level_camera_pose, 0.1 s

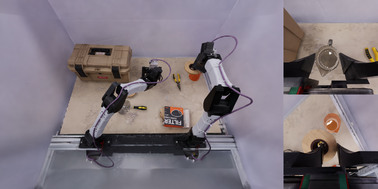R 405 673 575, 35 77 54, 84 0 -54, 43. L 72 769 614, -2 39 92, 100 2 1, 86. Camera 854, 0 88 48, 100 -1 0
R601668394535577554584500446043 L518692403498539592600502501086

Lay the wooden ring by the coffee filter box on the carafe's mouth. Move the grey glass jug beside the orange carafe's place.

R606669396534577553585500447000 L518689403498539592600502501088
